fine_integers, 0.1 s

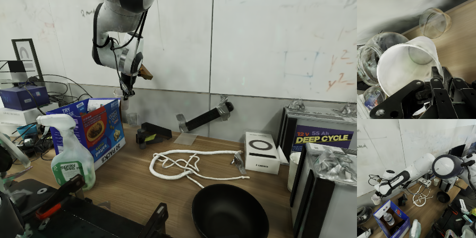R 715 429 206, 22 49 -84, -33 -78 -54, 6. Camera 1 -245 416, 84 42 -34, 44 -90 -3
71458,42880,20586,-25339,5169,-1676,642

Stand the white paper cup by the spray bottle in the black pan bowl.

67749,38076,24215,-25433,7376,-1814,764
